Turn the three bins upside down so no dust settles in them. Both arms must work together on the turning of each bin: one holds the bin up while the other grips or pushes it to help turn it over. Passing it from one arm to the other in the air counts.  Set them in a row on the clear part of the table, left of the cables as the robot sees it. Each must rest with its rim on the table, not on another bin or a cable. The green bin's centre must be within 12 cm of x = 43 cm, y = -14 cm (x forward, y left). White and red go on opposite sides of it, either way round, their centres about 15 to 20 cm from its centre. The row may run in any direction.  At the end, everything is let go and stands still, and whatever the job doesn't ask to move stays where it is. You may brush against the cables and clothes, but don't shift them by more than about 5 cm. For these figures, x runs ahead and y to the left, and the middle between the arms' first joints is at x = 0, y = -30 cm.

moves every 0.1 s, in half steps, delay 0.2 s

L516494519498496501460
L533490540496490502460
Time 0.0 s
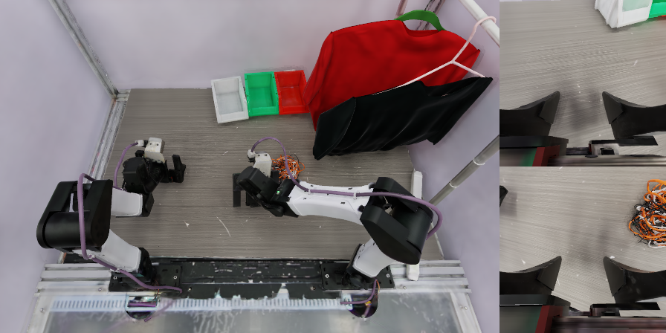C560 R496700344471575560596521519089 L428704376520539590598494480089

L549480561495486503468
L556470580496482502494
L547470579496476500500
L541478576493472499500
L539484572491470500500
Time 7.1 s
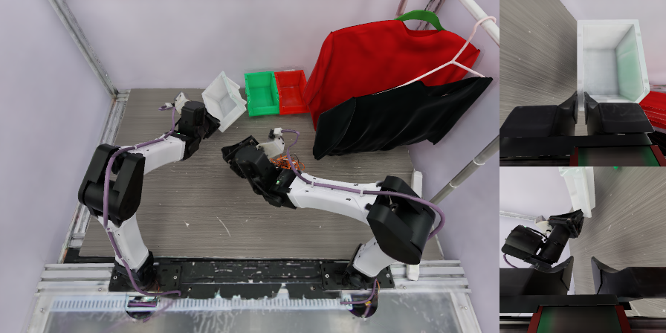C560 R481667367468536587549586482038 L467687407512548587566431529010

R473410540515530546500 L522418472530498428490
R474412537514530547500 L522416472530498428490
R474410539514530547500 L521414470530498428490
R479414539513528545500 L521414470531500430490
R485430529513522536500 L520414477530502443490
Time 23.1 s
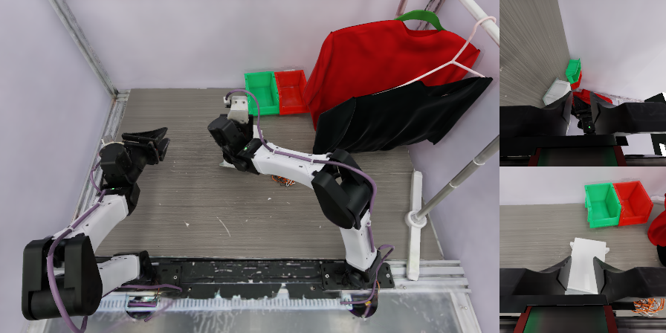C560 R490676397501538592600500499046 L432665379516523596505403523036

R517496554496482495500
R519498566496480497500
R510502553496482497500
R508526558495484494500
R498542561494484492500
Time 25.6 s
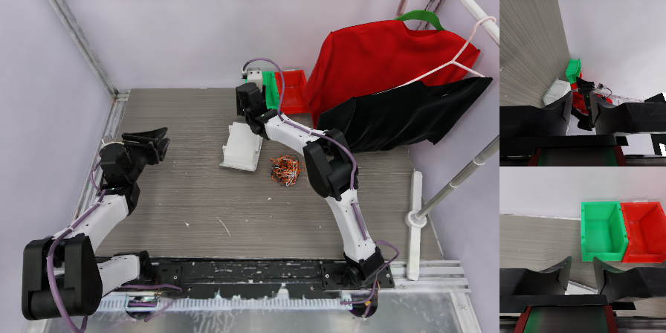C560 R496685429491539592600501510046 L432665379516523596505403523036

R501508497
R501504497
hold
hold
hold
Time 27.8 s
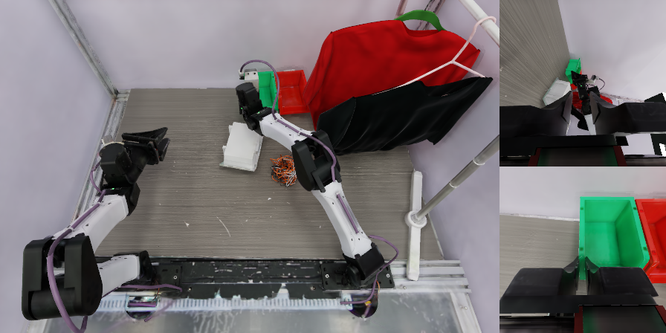C560 R495697441492540591600499509010 L432665379516523596505403523036

R503514507498498501491 L530498499502496499500
R500494500500498500491 L533498500502494499500
R496474495503498501491 L530494499504492498500
R490444489508498503491 L521488503506490499500
R485416483512500506491 L517486503506490499500
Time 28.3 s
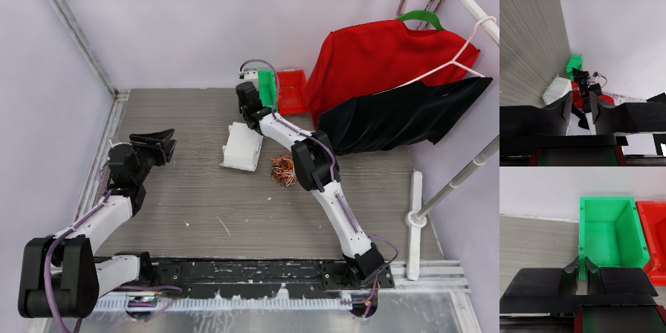C560 R494697442491540591600499510010 L439666378516524596505403524036

R481390478515500508491 L512486503506490499500
R482362477516502515491 L512488503506490499500
R476334474518502524491 L514488502504490500500
R478350477518502523491 L510490502504492500500
R480350476518504527491 L510490502504492498500
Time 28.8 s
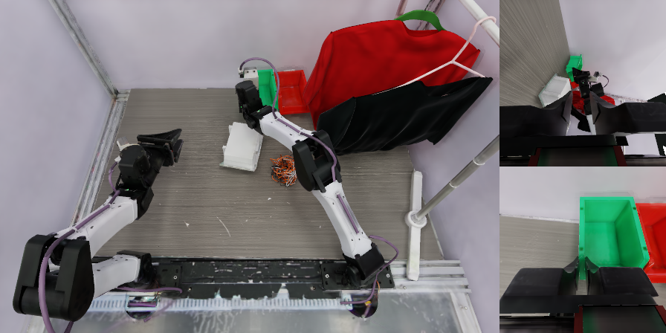C560 R494691440491539592600500510010 L443666378513523596505403522036

R484388481514504520491 L502490504504494498500
R485390478511504523491 L508490503504494498500
R481376474509504529491 L512492503504494500500
R477350471512504534491 L520492504504494500500
R480348476516502532491 L515492504504494500500
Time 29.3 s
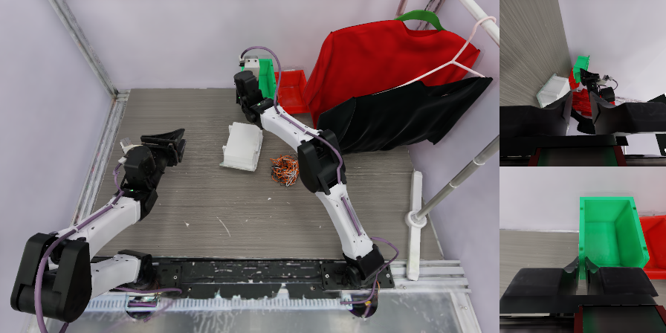C560 R492680439489536593599509508010 L446666378511522597504403522036

R482356482518502527491 L503490505504494498500
R482352477517502532491 L503488505504494498500
R479348470515502535491 L511488504505494497500
R478340464515502540491 L519488502505494497500
R479350466515500535491 L515486504505496497500
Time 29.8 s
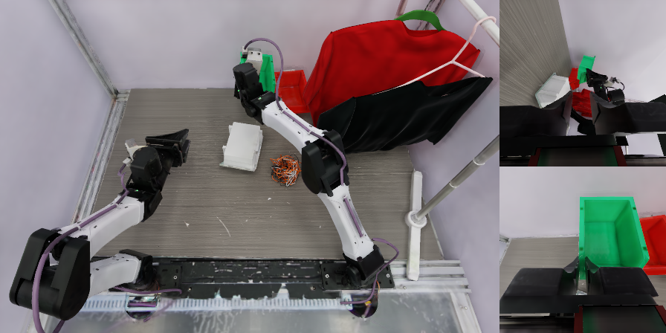C560 R490669437488534593598520505010 L448666378509522597505403522036

R473350462515502544491 L515486504506494499500
R467358458512502552491 L518486505506492499500
R463378451506502559491 L529486504506492499500
R460390444504502564491 L531484505506492499500
R461402437502500568491 L526478508507488497500
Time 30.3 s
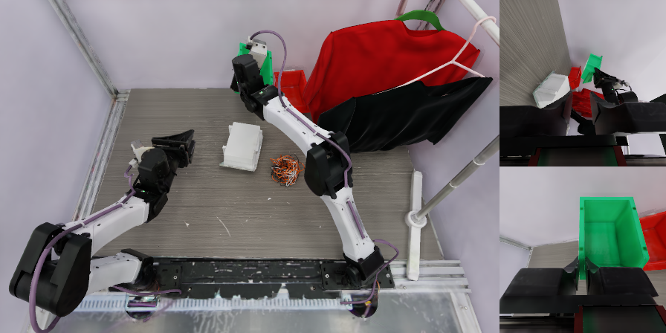C560 R487658433486530594592538502010 L454667377509522597505402521036

R462414436500500569491 L527474509507488497500
R460418440501500571491 L528468511509488496500
R457416443503502572491 L529464515512488497500
R457416443503502572491 L528462516512488497500
R458410440504502573491 L529464515511488495500
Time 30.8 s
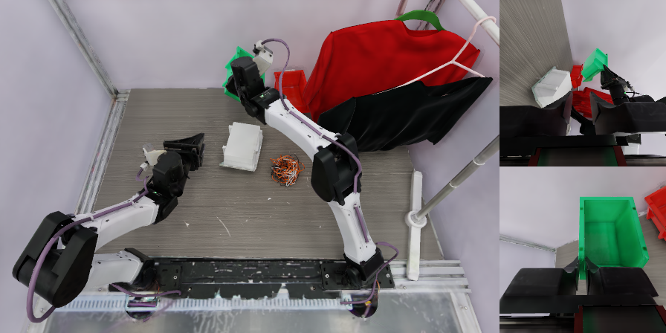C560 R482654425480532593576565494010 L460669377506522597506403522036

R461406441504500573491 L528464516511488495500
R463404442505502575491 L530464517511488495500
R463404442505502575491 L527468520509488496500
R463406442505502575491 L527470525509488496500
R466410443503500572491 L518470529509490496500
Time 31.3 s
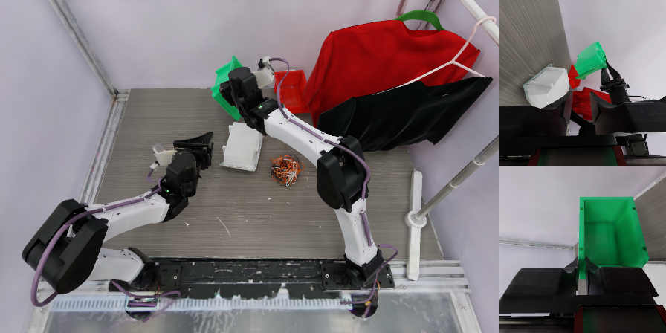C560 R477653417474529592551585487010 L467668378503520598506402520036

R470410448505500566491 L513472531509492496500
R477412453506500559491 L508472530508494494500
R484414463509500547491 L504470522506494495500
R486416467508500540491 L503470521506496495500
R489420468509500538491 L501472521506496495500
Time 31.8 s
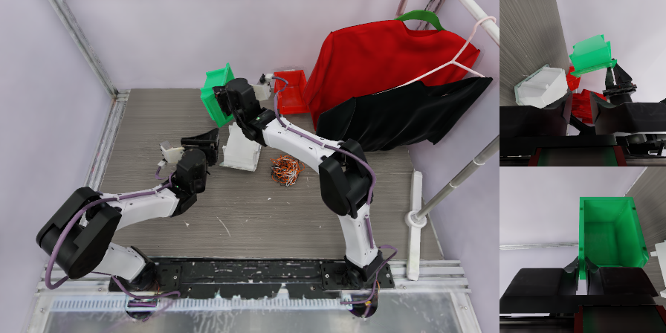C560 R471651411469526592525595482010 L470669381500519598505402519036

R489422463509500538491 L501476524505496497500
R490426460509500538491 L501480524505498497500
R491424462508500539491 L499478525505498497500
R495424467509500533491 L498476523505498496500
R500424473510502526491 L502474519505498496500
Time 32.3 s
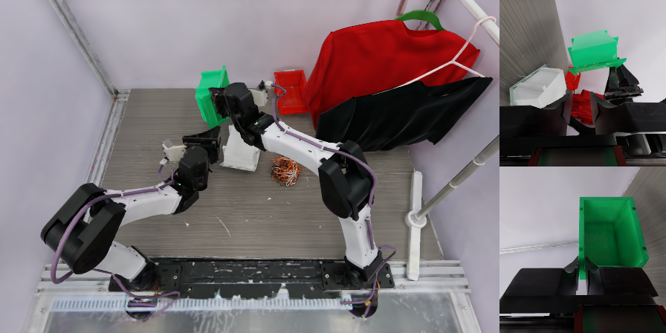C560 R469649408467524591513597480010 L470669383499518598505402518036

R503426479512502521491 L503474516505500496500
R503428479511500519491 L503476512
R503432479512500516491 L503480512
R503432479512500516491 L502480513
R502436481511500514491 L501482511
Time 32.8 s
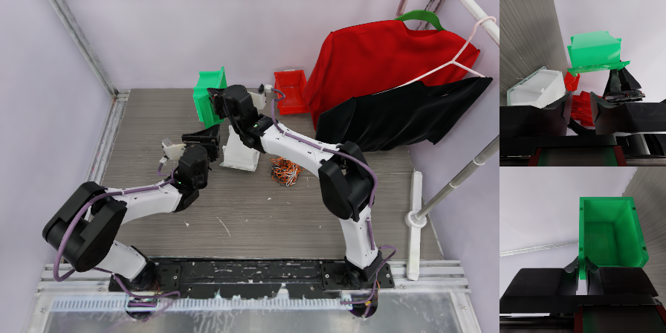C560 R468648407466522591507597479010 L470668384499517598504402517036

R503450488510500511491 L501492506
R502476495505500506491
R501506502 L502504499
R500524504496500495491 L500504500
R498526505496500495491 L500504500
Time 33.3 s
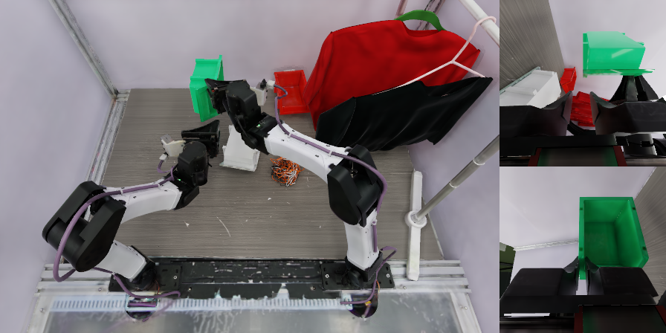C560 R469637404465512593499599486010 L470665386499516599503401516036

R497524504496500495491 L500504500
R497522504496500495491
R497522504496500495491
R497522504496500495491
R497520504
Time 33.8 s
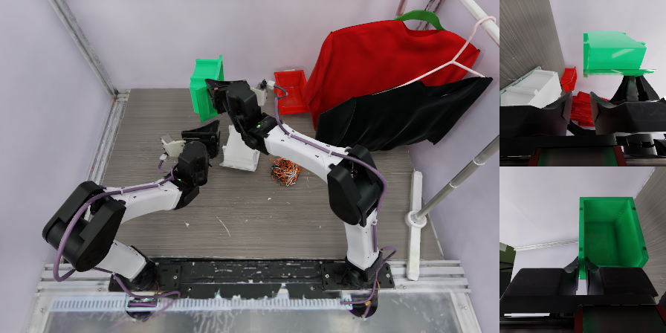C560 R469637404465513593499599486010 L470665386499516599503401516036

R497520504
R497516504
R499510503
hold
R501496502
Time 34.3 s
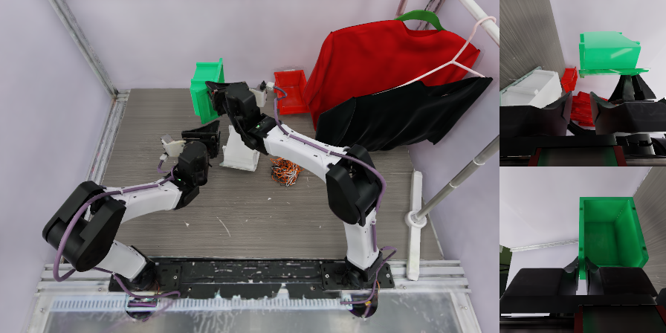C560 R468640404465516592501599484010 L470665386499516599503401516036

R501492502
R501492502
R500492500
R500494500
R500494500 L501506520499500498500
R501494502 L502510537498500496500
R500494500 L504514545497500495500
R500494500 L506508530499502494500
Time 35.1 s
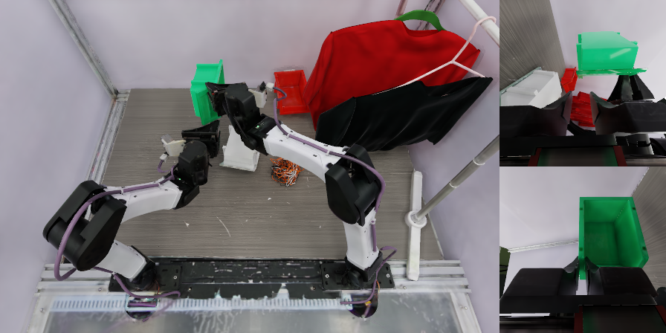C560 R468640404465516592501599484010 L470666388498517599503402517036

R499494498 L507500523502504495500
R500494500 L508494521502504495500
R500494500 L505492524
R500494500 L506494522
R500494500 L504496518
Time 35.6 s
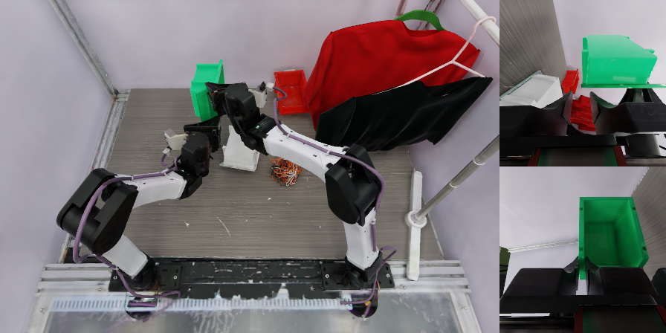C560 R468640404465516592501599484010 L470669394499519598501402519036

R500494500 L506498517
R500494500 L504498518
R499494498 L503496516
R500494500 L503494510504500498463
R500494500 L502492504504500498463
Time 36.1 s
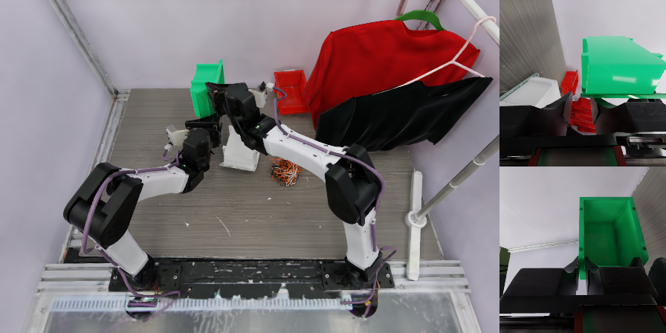C560 R468640404465516592501599484010 L471670398500520598501402520036

R500494500 L503492501504500498477
R499490498 L501502497500500500491
R499490498 L499502498500500500491
R500490500 L499502498500500500490
R500490500
R500490500
R499490498
R499490498
R500492500
R500492500
R500492500
R500492500
R500492500
R500492500
R500492500
R500494500
R500494500
R500494500
R500494500
R500494500
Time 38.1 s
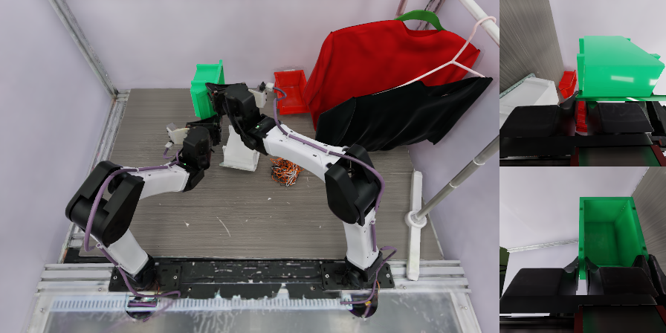C560 R468641404465516592502599484010 L471668399500518598499402518010

R500494500
R503494501
R503494501
R503494501
R500494500
R500494500
R500496500
R503494501
R503494501
R502494499501500502528
R503496496501500502528
R504496494501500502525
R505512491 L503496501
R515506466496500495500 L503496501
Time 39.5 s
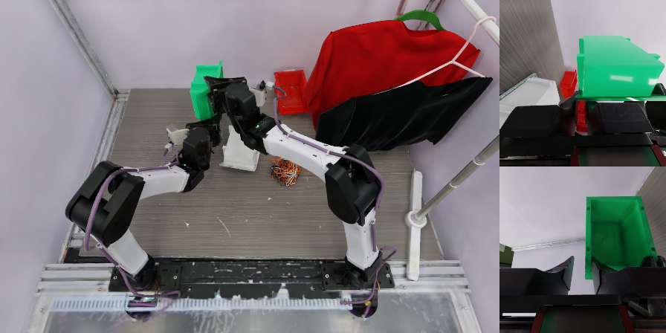C560 R468638405465513593499599486037 L471669398500519598499402519010

R525500441496500495500 L503496501
R541498418496500491500 L503496501
R547496404496498487500 L501496502
R544500412495498485500
R545530451491498467500 L491498500502500508490
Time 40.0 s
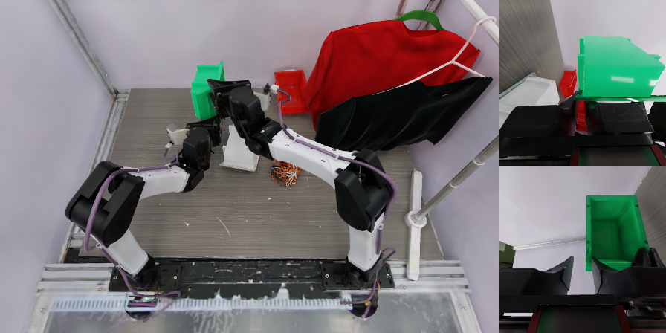C560 R473634396465512593499599487038 L471669398501519598499402519010

R544596494484498443500 L484492499507502514490
R525646515476500436509 L484488499508502512490
R512662516470498441509 L487486500509502509490
R503646507471498454506 L492474502510502502490
R512650516471496445500 L480476496512508516490
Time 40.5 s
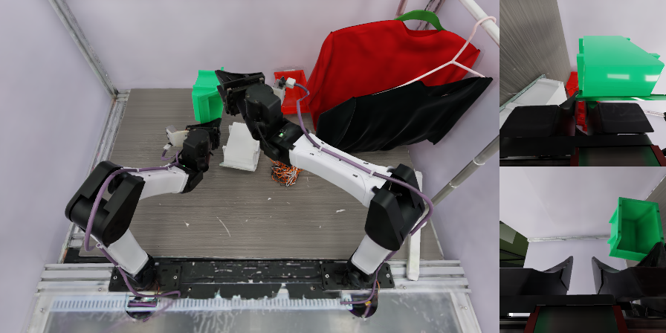C560 R480622391466506594503600494046 L469674397499523597506403523010

R512642516472496447500 L480476496513506514490
R526652527471496434500 L467480491513510527490
R519642520472496442500 L478460495518508518490
R522650523471494436500 L471456492520512528490
R514650515470494443500 L480448496522510518490
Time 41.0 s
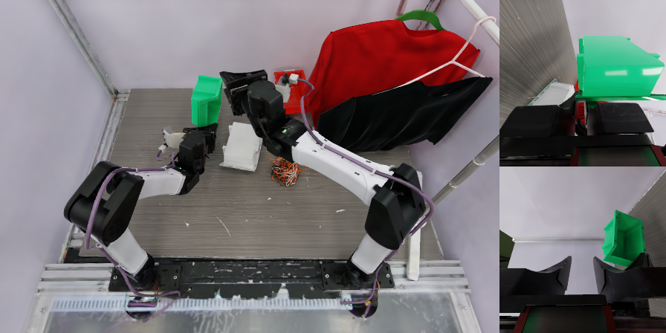C560 R483625394469512594516598493046 L465679396500527596519405526010

R521654521470494437500 L472454493522512527490
R518646514469494446500 L481450498522510518490
R527650520468494438500 L472456493520512528490
R521644512469494446500 L480452496520510519490
R529648519468494438500 L470456492523514529490
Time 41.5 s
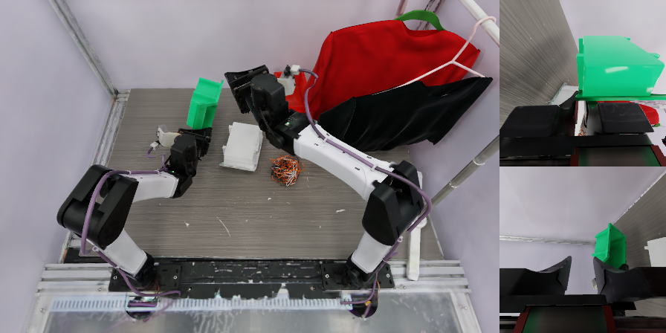C560 R487630397470518594532594492046 L460681394501526596535410524010

R522646509469494446500 L481452498523510520490
R530650517468494438500 L472458493521514530490
R524644508468494447500 L484452499521512521490
R532648516466494439500 L472456493523514529490
R526642508468494447500 L481452498523510520490
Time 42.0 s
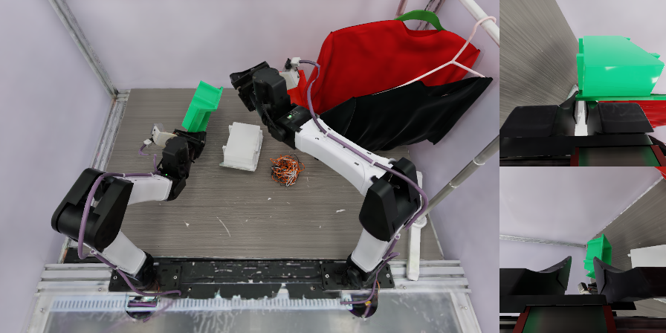C560 R490633401474523594547588491046 L455683392503527596551417521010

R535646512467494440500 L472460493523514529490
R529642504468496447500 L484452499523512520490
R538646510467496440500 L473456495524514531490
R547650515466496434500 L466458494525516537490
R543644510467498440500 L473456495524514531490
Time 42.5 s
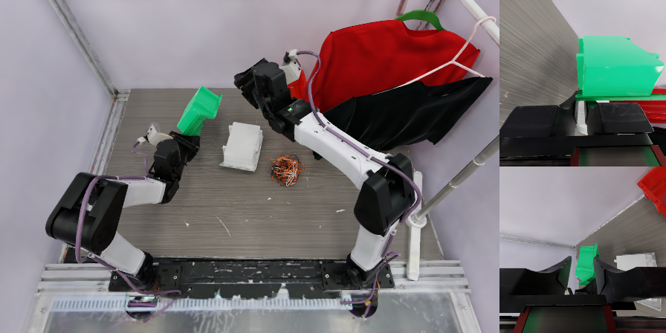C560 R493637405478529593561579490046 L450685390504527596565426518010

R551648513467498436500 L469458495524514535490
R541640502467498445500 L485452501523514524490
R548642508466498439500 L476458496525516533490
R556646515465500432500 L466462494524516540490
R551638509467500440500 L473460495524514531490
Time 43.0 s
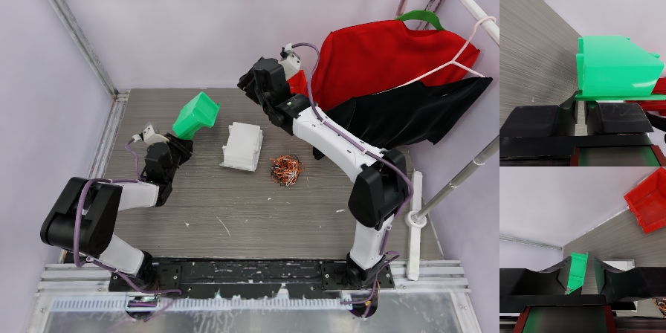C560 R498642409483534593574566489046 L443687387506528596579440512010

R560650513465500437500 L470460497525516537490
R551642500465500446500 L484452503526514525490
R558646510467500440500 L475458499525516533490
R550638502467500449500 L484454503523512524490
R557648512467500445500 L484460503525514528490
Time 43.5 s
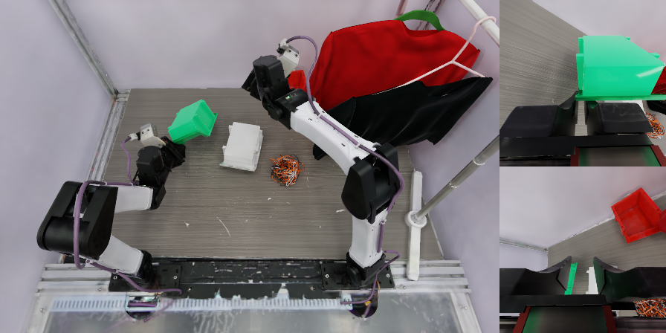C560 R503648414491538592586550488046 L437691385507529595590456506010

R548636503467500454500 L494456505524512522490
R555646513467500449500 L491466504524514526490
R558648514468500451500 L489472505522512527490
R550636507468498458500 L490468507521510521490
R555644513469500455500 L494480510521512525490
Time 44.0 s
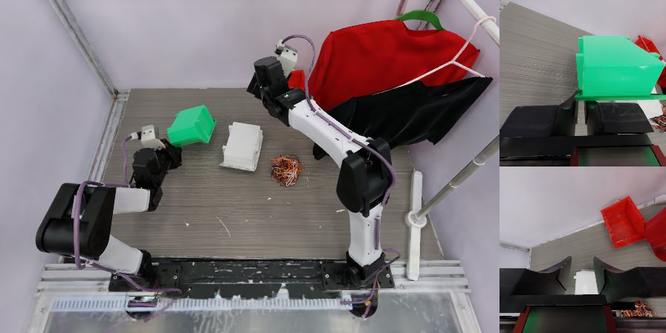C560 R508655419498541591592536487046 L434692383509528595595470499010

R558644519472498456500 L495490509520512528490
R559648525471498454500 L495500509517514532490
R551636513472500460500 L497490508518510524490
R542620500471500467500 L499472512521508516490
R536610496474500468500 L500474513522508514490
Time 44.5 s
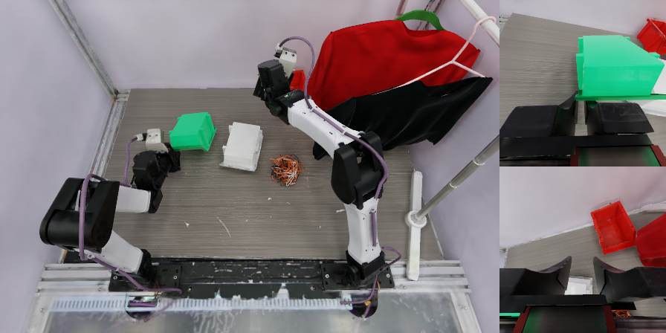C560 R515666426504543590596522485046 L433697383511530595599485494010

R538608500474498470500 L500482513520508515490
R542618504474500468500 L501494511518508514490
R545626501471500467500 L501492511517506512490
R543622497470500470500 L502490508516506510490
R536614492471500472500 L501492506515506508490
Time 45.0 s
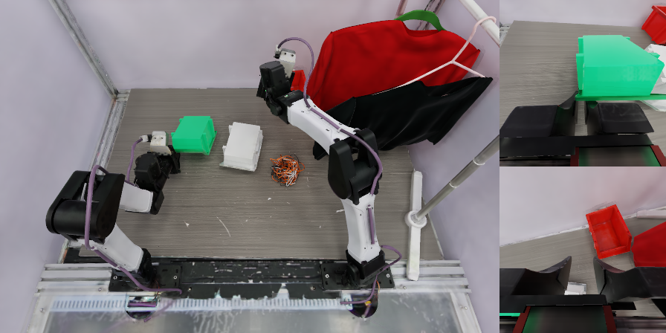C560 R517669430506542590598516486046 L432698384511527596599493490010

R533606491472500474500 L502494504513506509490
R533606491473500475500 L502496504511504508490
R535610490473500475500 L501498502509504509490
R536612487473502475500 L503500501508504507490
R532608484471502476500 L502498499507504505490
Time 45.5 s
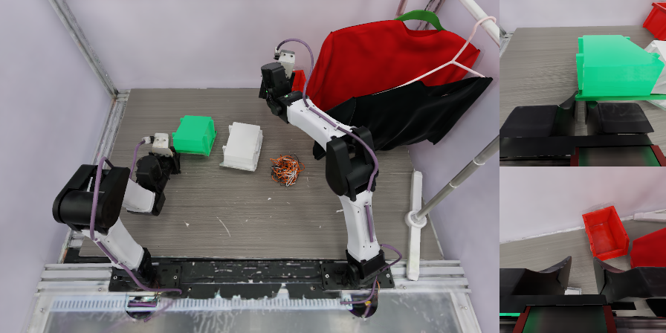C560 R519672432508542590598511486046 L432699384512525596599498489010

R530606479472502478500 L502498499506504504490
R527604478470500479500 L503496496505502502490
R526602476470500479500 L503496496
R526602476470502479500 L503496496
R526598476471502481500 L502496499
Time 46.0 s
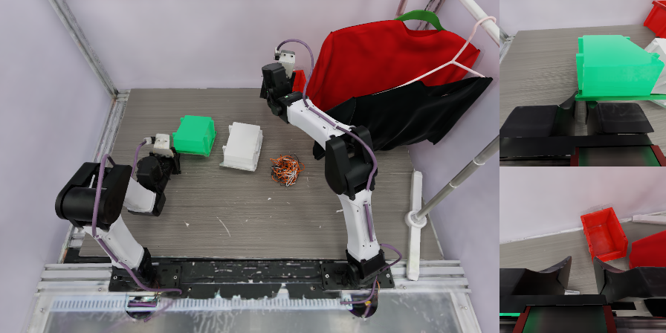C560 R520673433509541591599509486046 L432700385512524596599500488010

R524578475475502485500 L504496498
R517550476481500489500 L503494501
R511524481488500494500 L503494501
R505512487494500496500 L503494501
R501502493 L503494501
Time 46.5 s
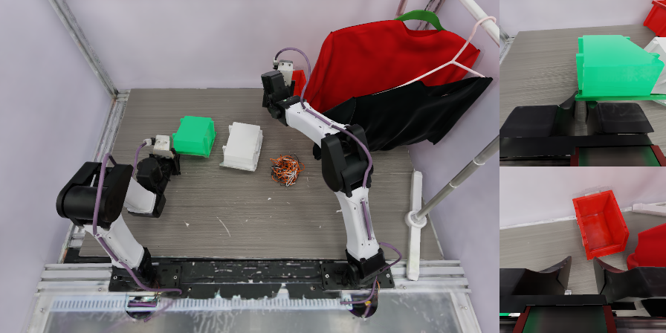C560 R523685431513551585599500485046 L432700384512523597599501488010

R500498496 L501494502
R497492499 L501494502
R496490502 L502494504
R496486502 L504494503
R496486502 L501494502
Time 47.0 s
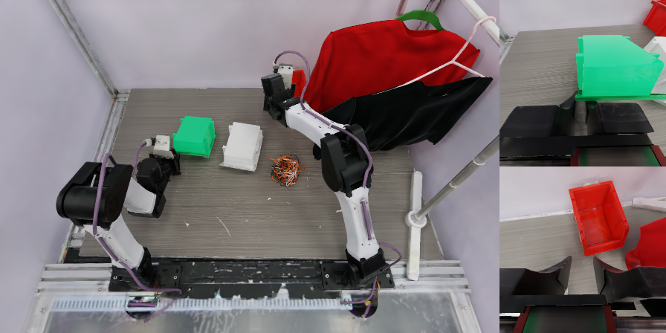C560 R524687430514553584599498485046 L432700384512523597599501487010

R496486502 L499494503
R496486502 L499494503
R496486502 L501494502
R496488502 L501494502
R496488502 L499494503
R497488504 L499494503
R499488503 L499494503
R499488503 L501496502
R499488503 L499496503
R498492501 L501496502
R498496501
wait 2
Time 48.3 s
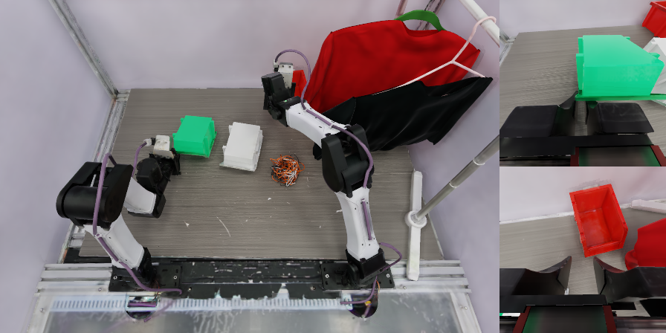C560 R524685430514551585599499485046 L432700384512522597599501487010

hold
R502520514 L499508503
R504538527 L499518503
R505552542498498501500 L500528500500500500506
R505566556 L500538500
R507576556495496498500 L501540497
R507576548492496497500 L500546496
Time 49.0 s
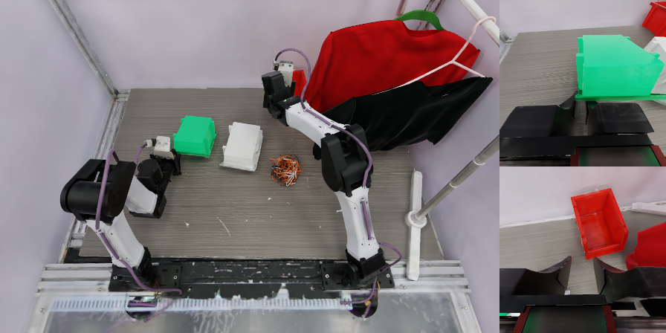C560 R524686434514549586599501484046 L432701385512520597599501487010

R502566537493494499491 L499550494492502502500
R498552532495494498491 L498554492489500501500
R498546523495494498460 L500554491487502502514
R499546521495494498462 L502554490486502502508
R501548515493496499475 L500548487486502502512
